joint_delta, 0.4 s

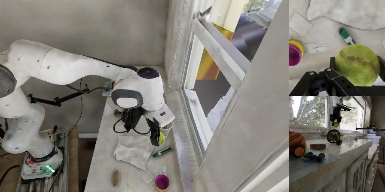R joints -12 3 -11 -109 -1 121 6, 562 -248 142, 11 -9 -99, 48 88 -3, 62. Camera 375 -617 753, 24 71 -66, 95 -32 0

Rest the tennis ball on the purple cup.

R466520474505541538400460
